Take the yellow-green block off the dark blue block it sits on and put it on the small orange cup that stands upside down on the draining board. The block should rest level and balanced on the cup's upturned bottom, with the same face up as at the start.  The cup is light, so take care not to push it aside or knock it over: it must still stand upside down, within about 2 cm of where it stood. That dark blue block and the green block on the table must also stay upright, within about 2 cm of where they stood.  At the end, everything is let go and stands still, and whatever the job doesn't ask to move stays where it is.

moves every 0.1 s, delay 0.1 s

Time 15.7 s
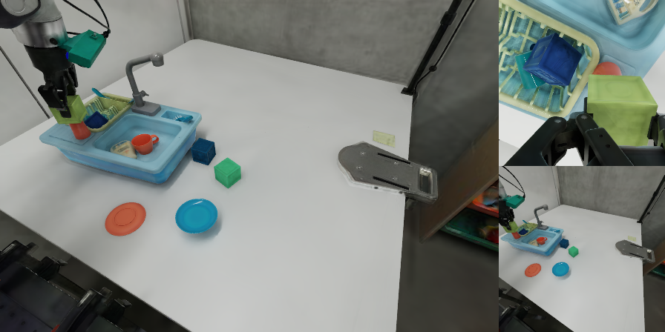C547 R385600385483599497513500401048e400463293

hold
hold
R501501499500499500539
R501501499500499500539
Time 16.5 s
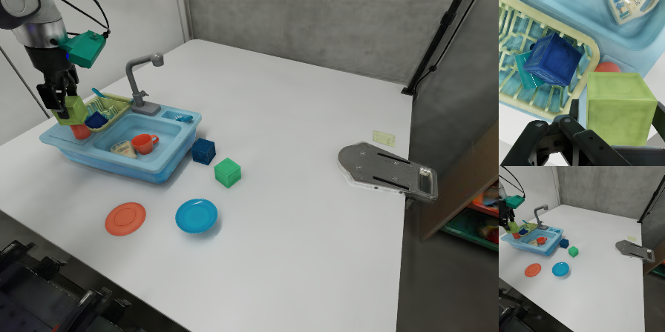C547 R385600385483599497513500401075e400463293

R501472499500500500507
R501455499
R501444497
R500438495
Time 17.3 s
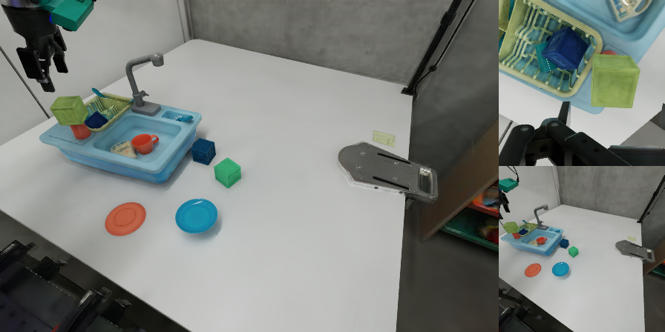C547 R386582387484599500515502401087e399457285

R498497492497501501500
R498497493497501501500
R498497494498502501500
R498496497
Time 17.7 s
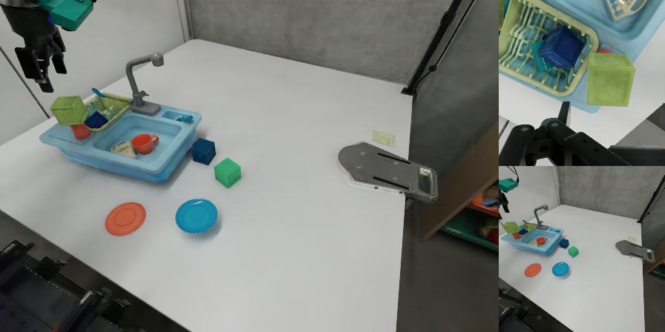C547 R386582386484599498515501401087e399457284

R498496498
R498496499
R498497499
hold
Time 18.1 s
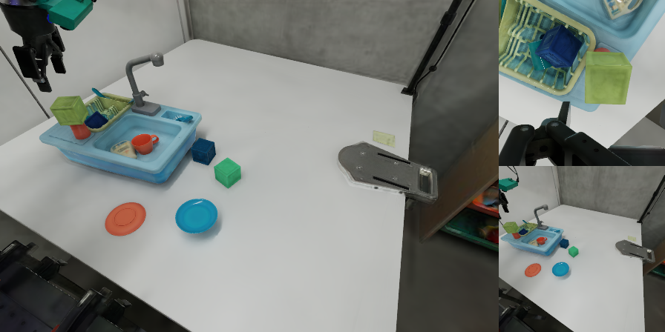C547 R385581385484599497514500401087e399456284

hold
hold
hold
hold
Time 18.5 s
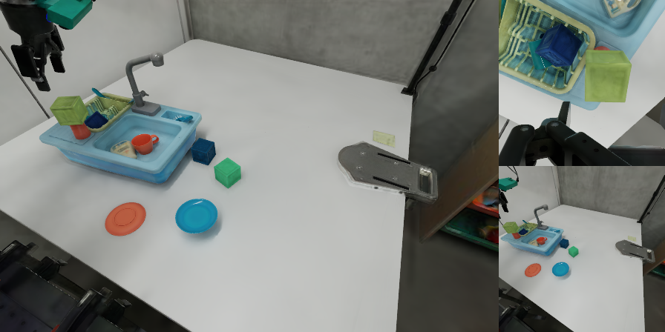C547 R385581385483599497513500401087e399456284

hold
hold
hold
hold
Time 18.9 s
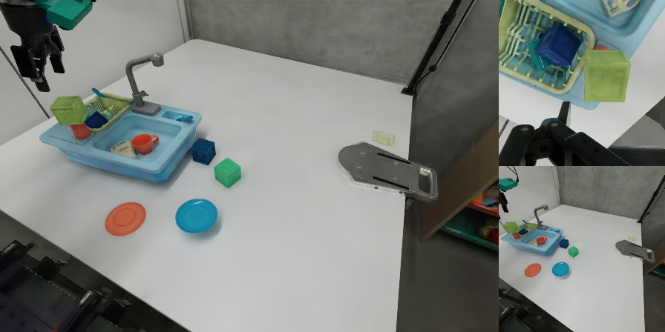C547 R385581385483598497513500401087e399456284

hold
hold
hold
hold
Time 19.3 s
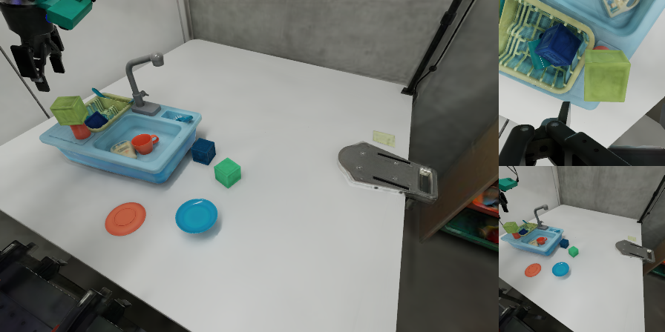C547 R385581385483598497513500401087e399456284

hold
hold
hold
hold
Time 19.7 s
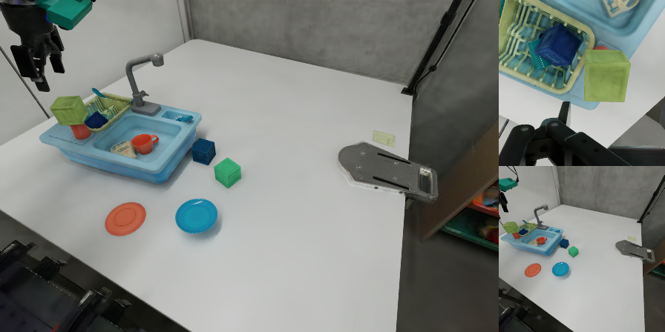C547 R385581385483598497513500401087e399456284

done
